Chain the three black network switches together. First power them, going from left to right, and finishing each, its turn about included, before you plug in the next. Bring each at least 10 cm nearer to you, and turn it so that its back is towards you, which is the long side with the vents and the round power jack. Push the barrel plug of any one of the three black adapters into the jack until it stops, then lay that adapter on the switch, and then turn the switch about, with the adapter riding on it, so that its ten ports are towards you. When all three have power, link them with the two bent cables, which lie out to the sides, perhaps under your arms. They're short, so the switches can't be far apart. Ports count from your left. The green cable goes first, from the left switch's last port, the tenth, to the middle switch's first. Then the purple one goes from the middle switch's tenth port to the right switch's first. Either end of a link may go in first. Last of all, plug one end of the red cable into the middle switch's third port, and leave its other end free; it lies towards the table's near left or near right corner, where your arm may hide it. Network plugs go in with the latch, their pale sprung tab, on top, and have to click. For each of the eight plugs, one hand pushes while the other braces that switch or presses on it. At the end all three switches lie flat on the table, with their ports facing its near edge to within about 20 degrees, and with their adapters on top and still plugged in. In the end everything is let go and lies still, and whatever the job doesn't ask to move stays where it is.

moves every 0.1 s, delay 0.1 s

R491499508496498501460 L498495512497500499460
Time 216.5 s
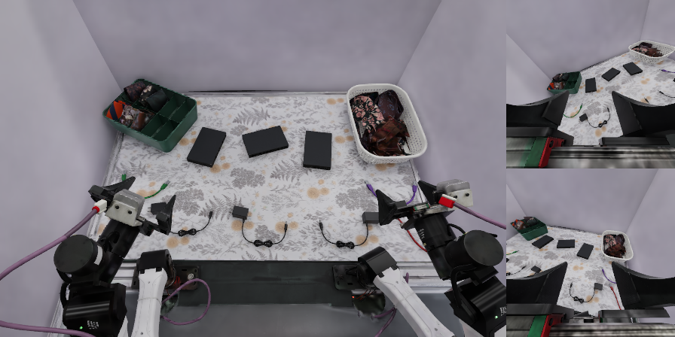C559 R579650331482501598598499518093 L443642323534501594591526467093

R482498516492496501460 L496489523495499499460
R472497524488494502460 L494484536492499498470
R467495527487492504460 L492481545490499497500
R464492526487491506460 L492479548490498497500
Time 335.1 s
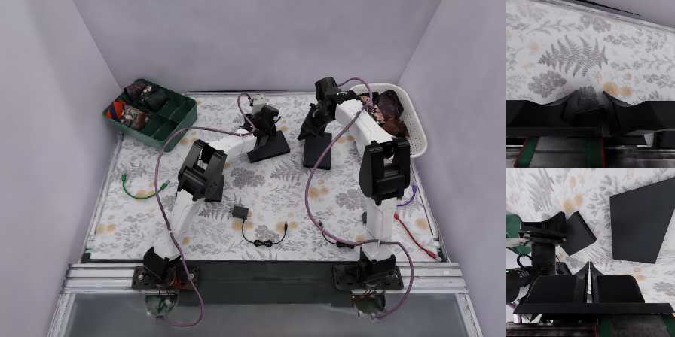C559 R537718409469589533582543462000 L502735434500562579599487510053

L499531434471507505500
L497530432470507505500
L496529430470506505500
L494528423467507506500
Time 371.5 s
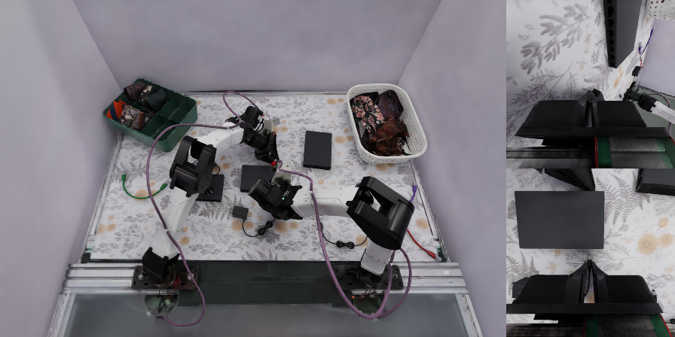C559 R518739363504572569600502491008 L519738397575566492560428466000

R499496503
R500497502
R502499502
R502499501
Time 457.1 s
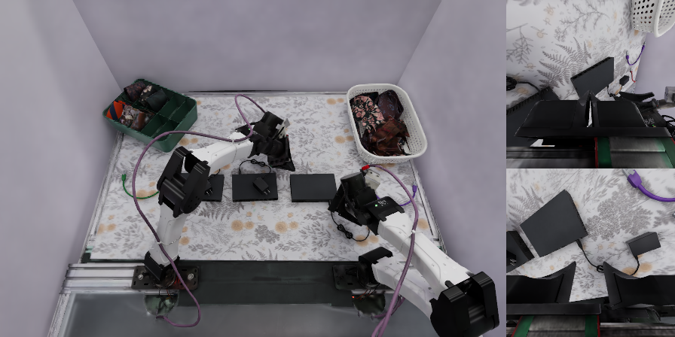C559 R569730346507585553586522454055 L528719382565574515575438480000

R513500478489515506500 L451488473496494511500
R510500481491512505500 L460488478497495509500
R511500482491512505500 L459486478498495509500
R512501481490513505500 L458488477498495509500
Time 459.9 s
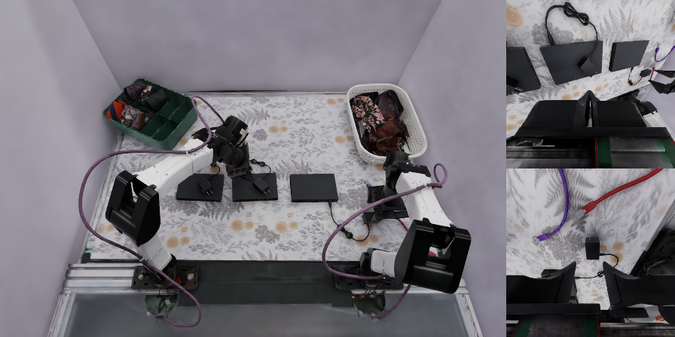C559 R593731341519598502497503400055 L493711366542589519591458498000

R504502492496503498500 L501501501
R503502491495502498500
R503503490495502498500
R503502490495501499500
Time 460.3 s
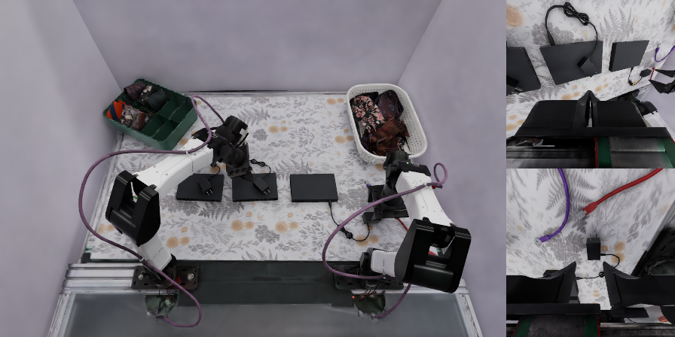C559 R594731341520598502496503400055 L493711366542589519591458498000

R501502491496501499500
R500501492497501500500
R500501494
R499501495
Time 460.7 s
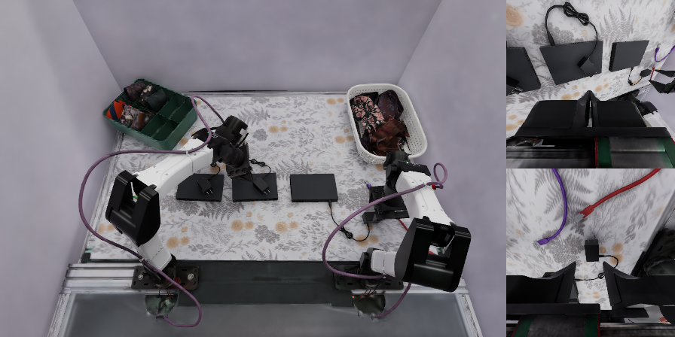C559 R594731340521598500495501400055 L493711366542589519591458498000

R499501497
R499501498
hold
hold
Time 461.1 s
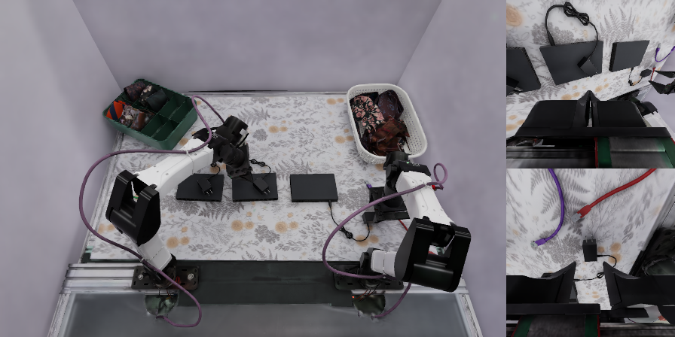C559 R594731339521598499494500400055 L493711366542589519591458498000

hold
R501509499500497500500
R503516499500495499500
R503518499500494499500
R503518501501495499500
R503515505502495499500
R503515505502496499500
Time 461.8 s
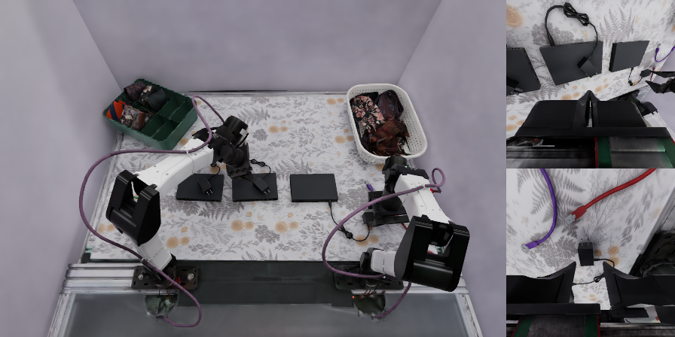C559 R595735337521598498496499400055 L493711366542589519591458498000

R502511505502497499500
R502511505502497499500
R502511504502497499500
R501513503
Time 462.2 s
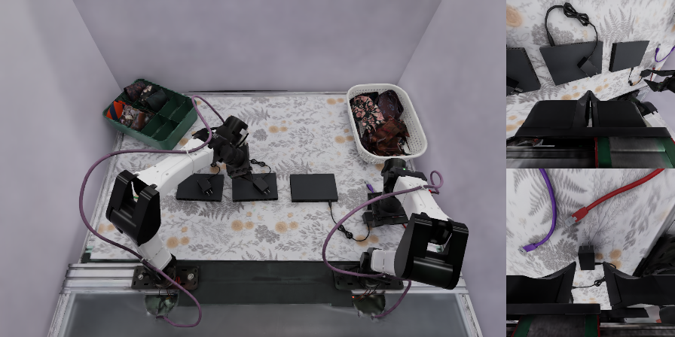C559 R595738338521598499497500400055 L493711366542589519591458498000

R501513503
R501510503
R501507504
R501505503
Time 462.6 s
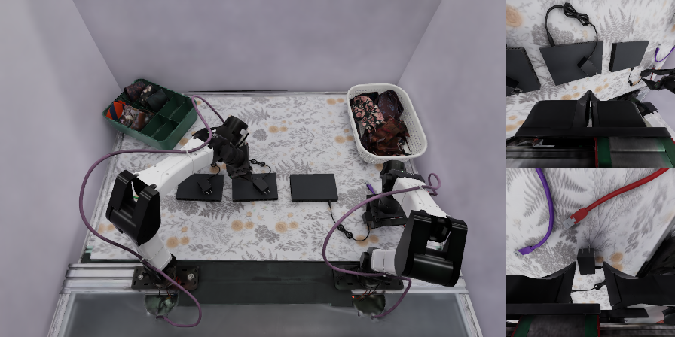C559 R595740338521598499497499400055 L493711366542589519591458498000

R501504503
R501504502
R501504501
R501503501
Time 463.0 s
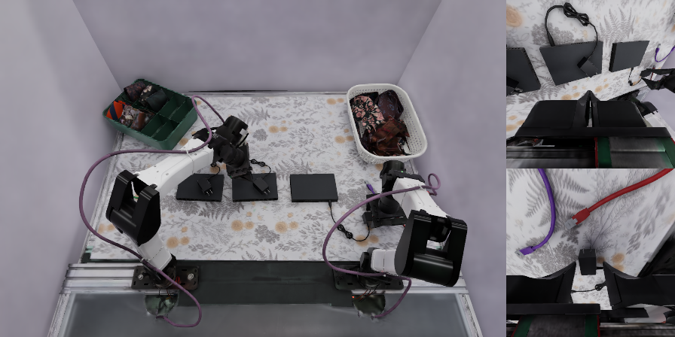C559 R595741338521598500498500400055 L493711366542589519591458498000

R501502501
hold
hold
hold
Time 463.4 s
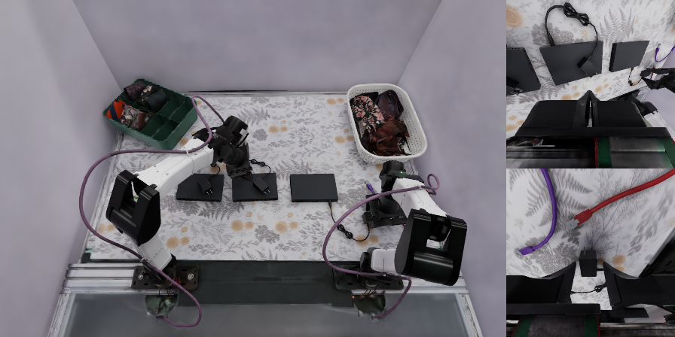C559 R595741339522598501500501400055 L493711366542589519591458498000

hold
hold
R499500499499501500460
R499500499499501500460
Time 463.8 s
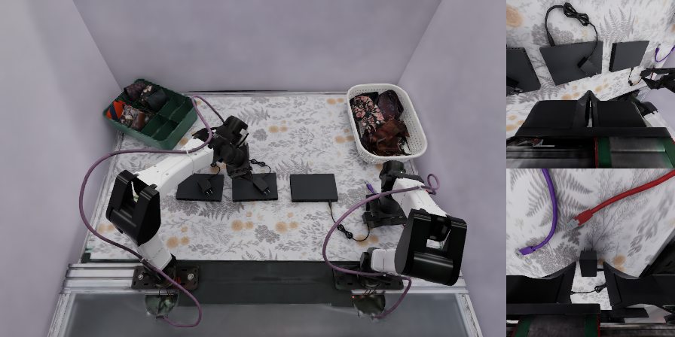C559 R596741339522598501500501400046 L493711366542589519591458498000

R499500499499501500460
R499500499499501500469
R499500499499501500469
R499500499499501500469
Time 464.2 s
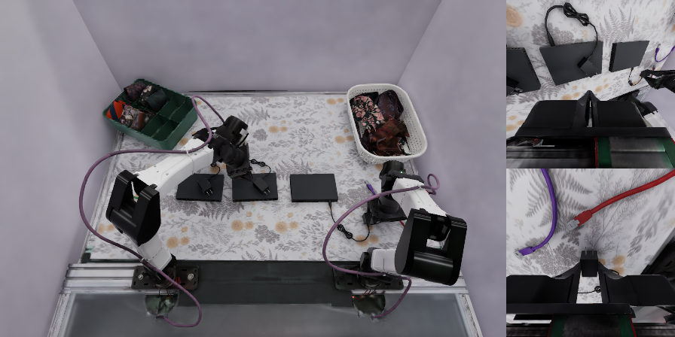C559 R596741339522598500500500400032 L493711366542589519591458498000

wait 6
R500494500500501500490
R500488500
R500476501
R500464502
R494460509502494501490
R488463511502488501490
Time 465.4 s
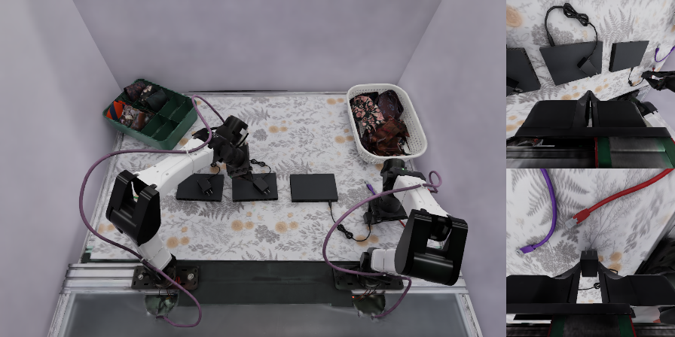C559 R596736339522598499500499400032 L493711366542589519591458498000

R478474512501481503490
R471481513499475504490
R468486516499472504490
R466489519499471505490
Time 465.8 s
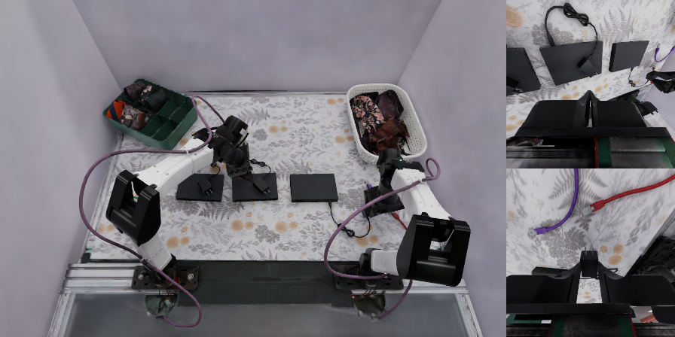C559 R591731343522598502519498402032 L493711366542589519591458498000

R464491521500470506490
R464491522501470507490
R463490523502470507490
R463490524502470507490
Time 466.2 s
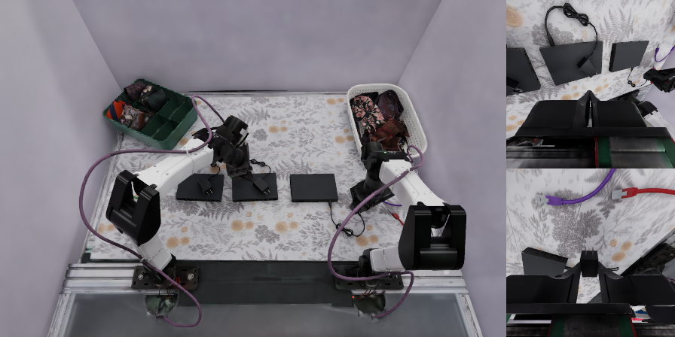C559 R582730347519598503545494411032 L493711366542589519591458498000

R462490525503470506490
R462491527504469506490
R462491527505469506490
R462491528505469506490
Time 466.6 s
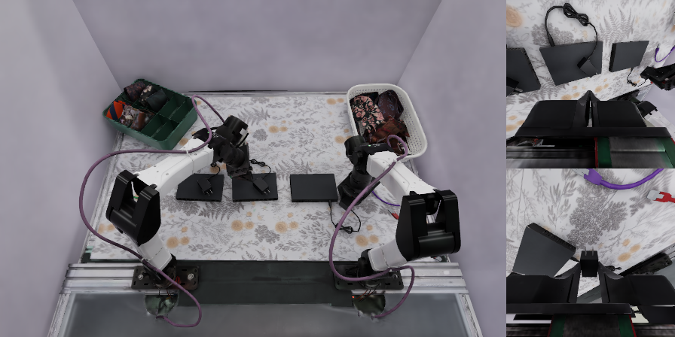C559 R574730352516599506568494427032 L493711366542589519591458498000

R462490529506469506490
R461490529506469506490
R461490528506469506490
R460490528507469505490
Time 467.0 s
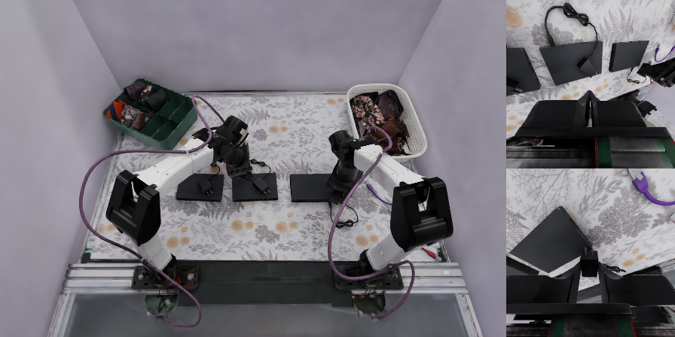C559 R566730359513599510585495448032 L493711366542589519591458498000

R460491528507469505490
R460490528507468505490
R461490528507469505490
R463490526507471505490
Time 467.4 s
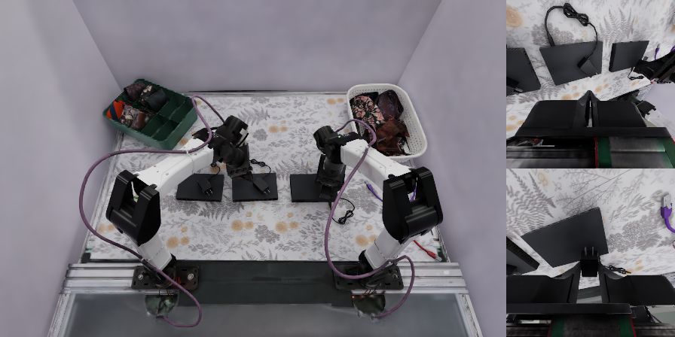C559 R557730365509598515596495473032 L493711366542589519591458498000

R468490522507476505490
R475495517506483505490
R480499514505488505490
R483502513505492506490
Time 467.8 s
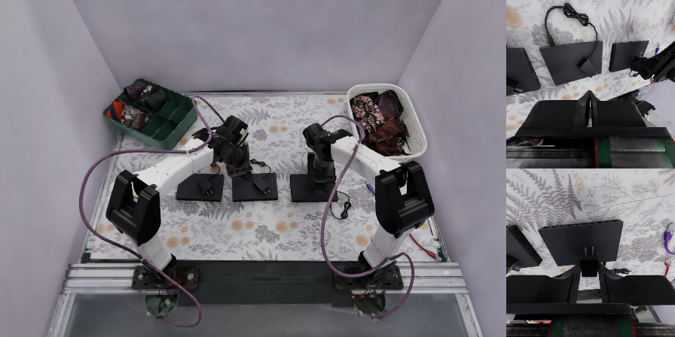C559 R553731369507598518599495489032 L493711366542589519591458498000

R484502511504494506490
R485503509504495506490
R487504506503496506490
R488507504502496505490
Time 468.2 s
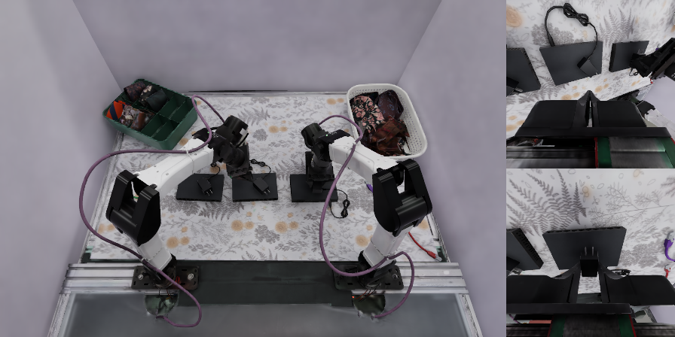C559 R552733371506598521600496491032 L493711366542589519591458498000

R488507503501496505490
R488504503502496505490
R488501503502496505490
R488498503502496505490
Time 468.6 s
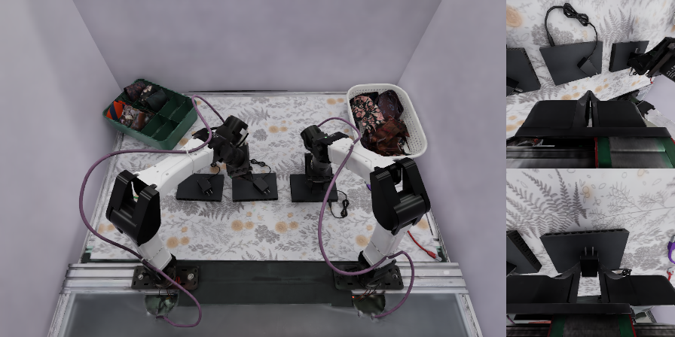C559 R552735371506598520600495491032 L493711366542589519591458498000

R488498502502496505490
R488498502502496505490
R488498502502496505490
R489498502502496505490
R492498501501497504490
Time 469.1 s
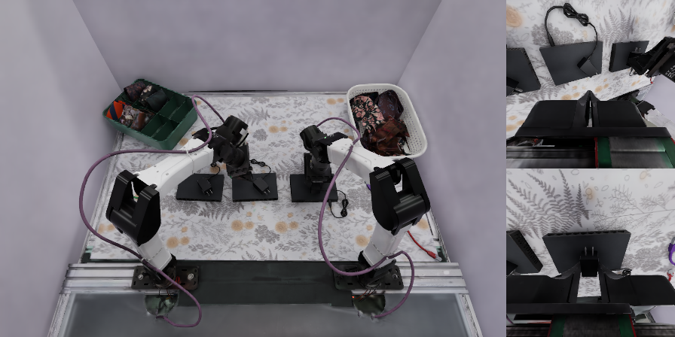C559 R550735372505597522600497494032 L493711366542589519591458498000

R495498500501499503490
R497498500
R498498500
R499499500500500501521
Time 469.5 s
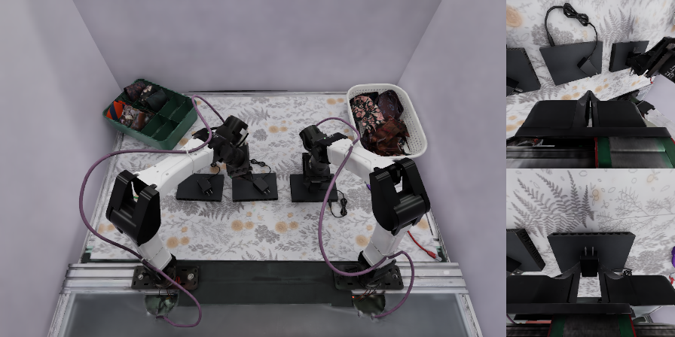C559 R549735372502597522600499495032 L493711366542589519591458498000

R501501500500500500521
R502479500500501499520
R503455501
R503455501
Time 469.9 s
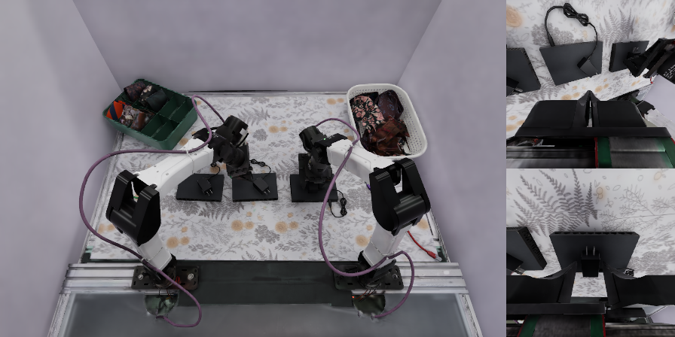C559 R548734371501598520600500496052 L493711366542589519591458498000

R503461503
R506479497
R508491494497501497500
R507492497498501497500
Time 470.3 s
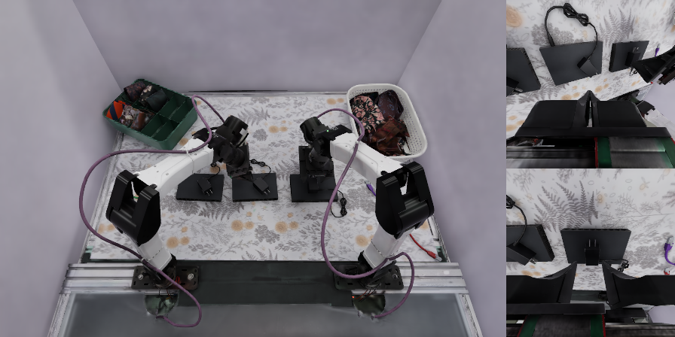C559 R547726372500597523600501496052 L493711366542589519591458498000

R506492499
R505492501
R504494503
R504497503
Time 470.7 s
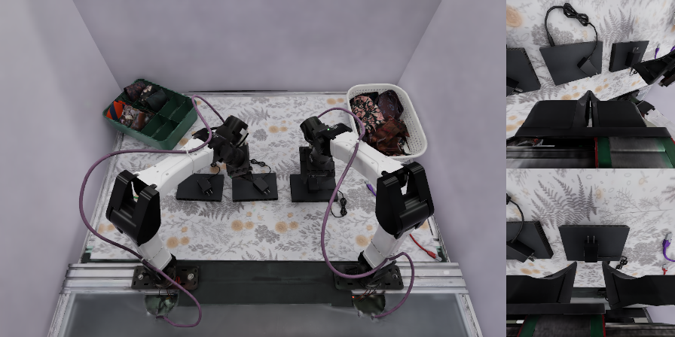C559 R548725371500598521600501496052 L493711366542589519591458498000

R503499502
R502500502
R501500502
R501500502
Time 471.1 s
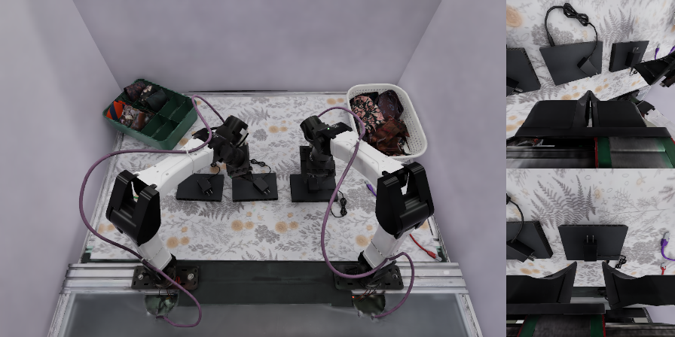C559 R548725371502598521600499496052 L493711366542589519591458498000

hold
hold
hold
hold
R500497497503499504460 L504501502501504500500
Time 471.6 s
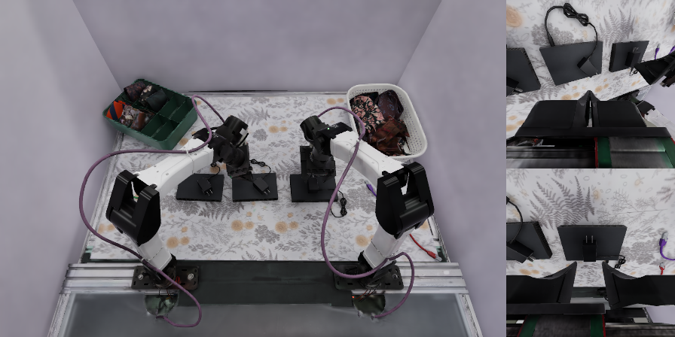C559 R548724371502598521600499496052 L493711366542589519591458498000

R502495493506498507460 L508502504502509500500
R504492486511497513460 L515505508504516500500
R505491479514495517486 L520507510505521500500
R504493477516494521493 L523509510506525499500
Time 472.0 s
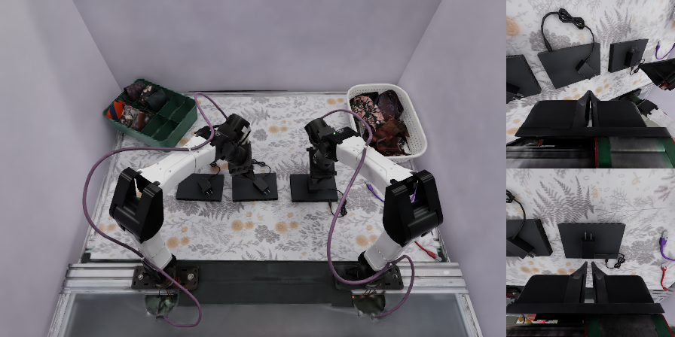C559 R551722367496596529600506496000 L495712369543588518590458489000

R500496479517492522500 L526508509508527499500
R498504481518491523500 L527506509509528498500
R496509483518491522500 L527505509509528497500
R495514485519490522500 L527505510510529497500
